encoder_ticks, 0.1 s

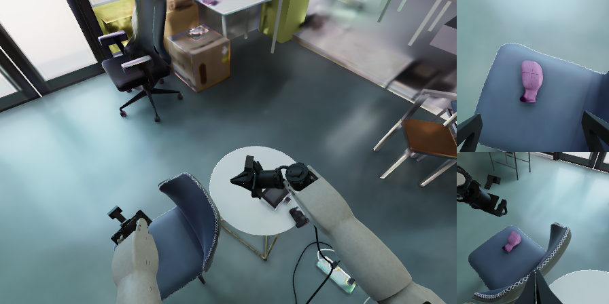R joints -11 -22 31 92 -5 -16 52, 528 38 1038, 18 89 -42, 98 -20 -1, 1. L joints -6 -5 23 -82 30 37 -37, 447 440 795, 31 40 -87, 79 -62 0, 89. Torso joints -70. Base. Camera 160 58 1699, 59 0 -80, 0 -100 0
1925,1793,2396,3094,1994,1864,2645,1,1983,1992,2305,1110,2387,2469,1630,89,-70,0,0,2048

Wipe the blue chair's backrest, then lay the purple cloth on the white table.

1925,1793,2396,3094,1994,1864,2645,2,1983,1992,2305,1110,2387,2469,1630,89,-84,0,0,2048
